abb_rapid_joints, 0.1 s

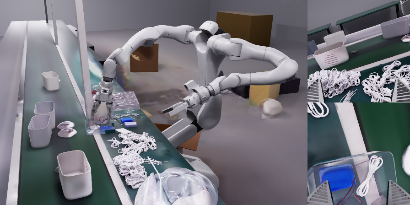R joints 17 7 -137 -45 74 -49 41, 656 -60 80, 21 -7 -98, 93 -30 22, 96. L joints 167 44 -24 -165 -26 20 34, 367 265 200, 93 1 -36, -10 -95 -30, 119. Camera 959 1686 819, -32 -88 -34, -94 34 0
T_ROB_R: MoveAbsJ [17.0,6.6,-137.3,-45.3,74.1,-49.5,41.3], vmax, fine, tool0;
T_ROB_R: g_MoveTo 96.0;
T_ROB_L: MoveAbsJ [167.2,44.1,-24.2,-165.4,-26.4,19.8,34.1], vmax, fine, tool0;
T_ROB_L: g_MoveTo 119.1;

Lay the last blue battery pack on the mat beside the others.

T_ROB_R: MoveAbsJ [16.7,7.2,-136.3,-44.8,69.1,-48.4,45.3], vmax, fine, tool0;
T_ROB_R: g_MoveTo 119.7;
